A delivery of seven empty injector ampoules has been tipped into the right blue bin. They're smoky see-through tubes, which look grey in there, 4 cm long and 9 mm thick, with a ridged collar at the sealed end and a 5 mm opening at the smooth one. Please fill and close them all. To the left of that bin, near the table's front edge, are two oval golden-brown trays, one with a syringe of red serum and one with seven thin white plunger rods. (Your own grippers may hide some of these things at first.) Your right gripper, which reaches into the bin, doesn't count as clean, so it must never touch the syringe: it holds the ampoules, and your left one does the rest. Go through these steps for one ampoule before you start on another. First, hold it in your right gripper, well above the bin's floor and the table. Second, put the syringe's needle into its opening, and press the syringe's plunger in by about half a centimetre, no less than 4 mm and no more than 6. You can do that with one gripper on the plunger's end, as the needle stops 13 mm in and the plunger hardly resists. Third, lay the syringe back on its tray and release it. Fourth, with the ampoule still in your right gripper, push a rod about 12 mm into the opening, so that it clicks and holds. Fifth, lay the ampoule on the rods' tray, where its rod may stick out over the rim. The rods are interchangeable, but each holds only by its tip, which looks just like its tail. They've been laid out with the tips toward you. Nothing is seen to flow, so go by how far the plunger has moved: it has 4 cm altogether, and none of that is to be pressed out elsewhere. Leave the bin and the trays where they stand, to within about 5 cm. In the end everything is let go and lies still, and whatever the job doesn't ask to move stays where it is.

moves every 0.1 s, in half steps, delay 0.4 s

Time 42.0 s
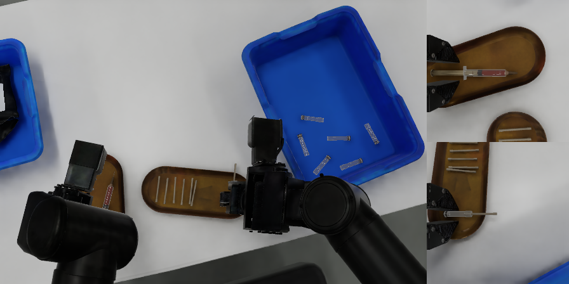C579 R510753272483598506598517494015e574655216 L447750259500600500598500479026e457655194

R505388503506484501500e551494503 L503512497
R513394517516458501500e571484538 L503514495
R529420527526432495500 L503516495498498500500
R537454539533412491500 L501512494
R537476547537400488500 L500508498e487498501
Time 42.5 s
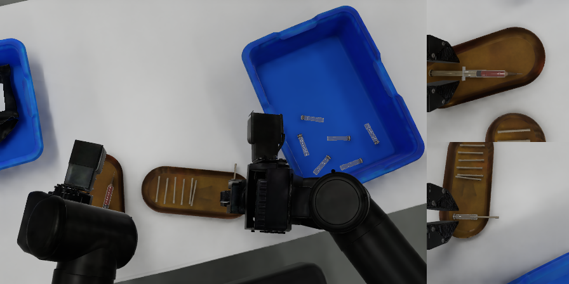C579 R509738272483598506598518499015e578654217 L447752260499600501598501479026e458655194

R543490546539396482500 Le484500500
R541490548537396479500 L490498500
R542490542534396477500 L493496503
R544488544530396476500
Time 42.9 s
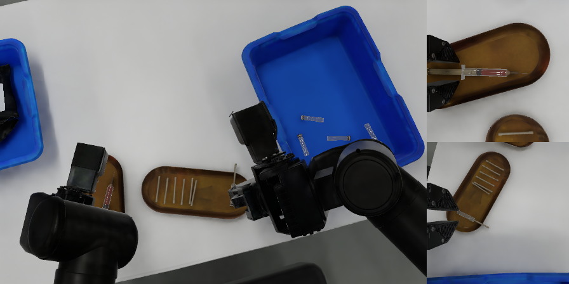C579 R515729276480597514582508557015e591647230 L449754259501600500598499480026e458655195

R541488546526396475500
R543488548524396473500
R543490546522396472500
R543490546519396471500 Le486500497
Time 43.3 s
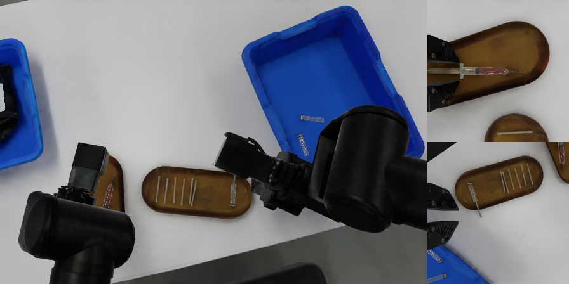C579 R522729283480596521521483596015e600631250 L448754259500600500598500480026e457655195

R547492549514396472500 Le484500499
R546492553510396474500e492430535 L494498501
R544492553505396477500e481444529
R542496550500398480500
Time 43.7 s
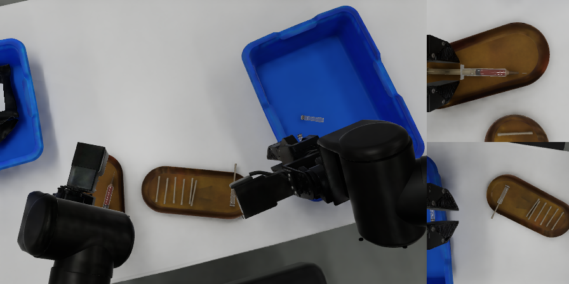C579 R529729289480596519446473580015e602613265 L449754259500600499598500480026e457655195

R540498550500402484500 L502502498
R530498550501408488500
R521528535500434492500
R511554523501458494500
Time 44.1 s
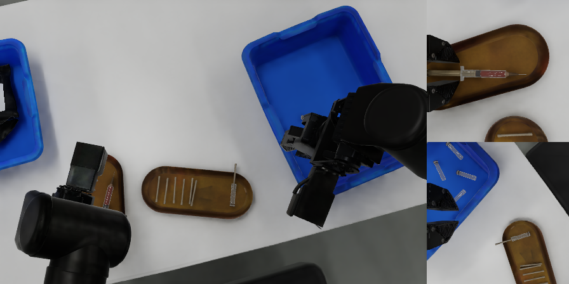C579 R537729295484599507403483518015e597601272 L448754259500600500598500480026e455655195

R506586501499480496500e443570490 Le486498499
R501604488497494497500e445590478 Le486498499
R496586483 L493498503
R496560481
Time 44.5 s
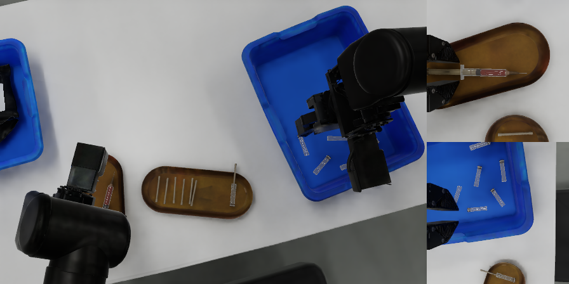C579 R542733304487599501405488469015e585601275 L448754259500600500598500480026e455655195

R496528491 L506500499
R498512491 L506500501
R497504493
R497502493
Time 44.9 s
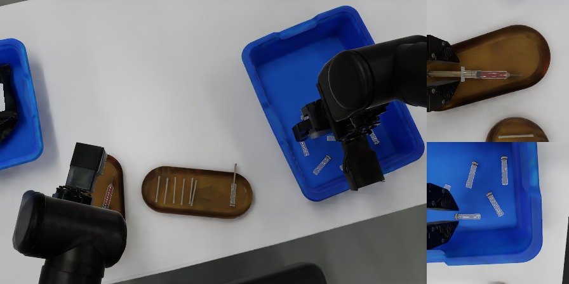C579 R542748304488599500406489468015e577611273 L447754259499600500598501480026e453654195

R497502493
R497502493
R498502498
R498502498
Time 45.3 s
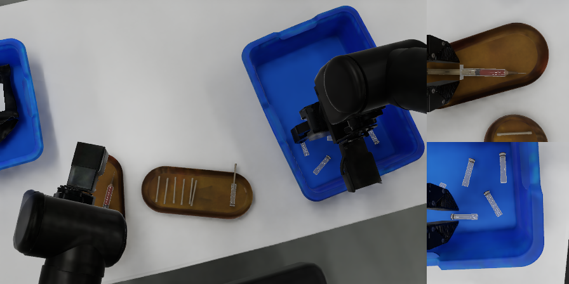C579 R543749303489599500406489468015e575614272 L448754259500600500598500480026e453654195

hold
hold
hold
R498502500 L498500498
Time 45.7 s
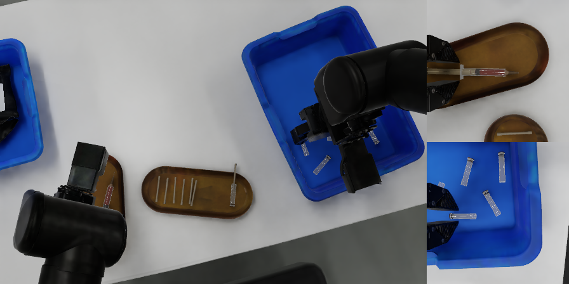C579 R542749303489599499406489467015e575614272 L448754259500600500598500480026e453654195

R498506500 L499500496
R498512500
R498516500
R498518498
R501520496
R501514496
R503510497
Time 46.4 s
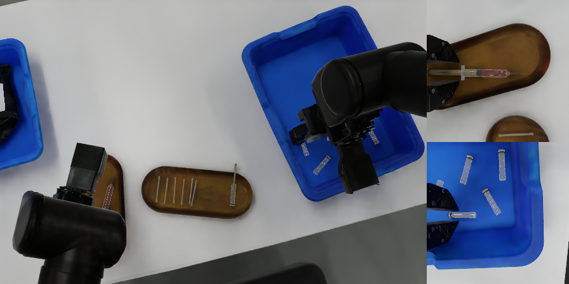C579 R542751303488599500406489467015e574615272 L448754259499600500598500480026e453654195

R500504498 Le488498497
Le488498497
R502500498500500500485 L493498505502500500474
R502500498500500500485 L499498504502500500474
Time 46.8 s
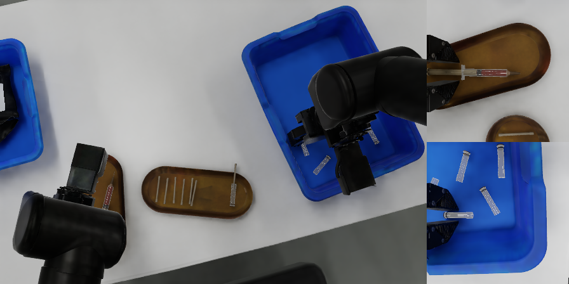C579 R542754303488599499406489467015e572618270 L448754259500600500598500480026e453654195

R502500498500500500491 L504500501500500498481
R502500498500500500493 L502502498500500500494
R502500498500500500493 L500500498500500500494
R502500500500500500493 L500500498500500500494
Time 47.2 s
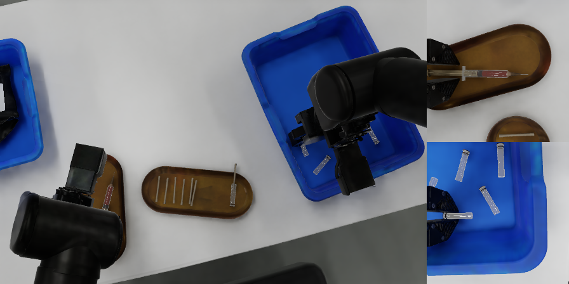C579 R541754303488599500406489467008e571618270 L447754259500600500598500480007e452654195

hold
hold
hold
R502482500
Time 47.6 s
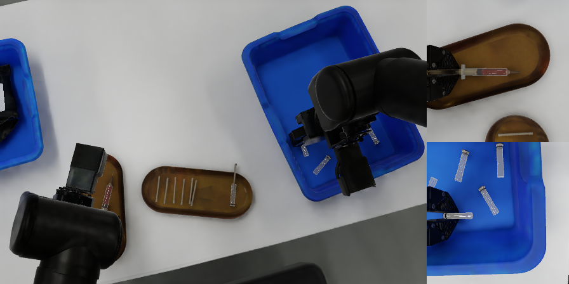C579 R542754302488599500406489467008e572618270 L448754259500600500598500480007e452654195

R500462500
R494412507
R489374512503504503493 L500498500
R469374520513522507493 L500472502504506501494
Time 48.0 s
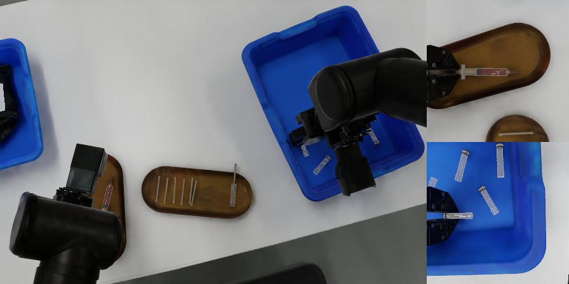C579 R542754301489599499406489467008e574615271 L448754259500600500598500480007e452654194

R451392518521540509493 L499444504508512502494
R426438500525558518493 L501404523513538507494
R442474495519544518493e553524475 L500432520509532506494
R444498477517546518493e529556471 L503418533513542507494
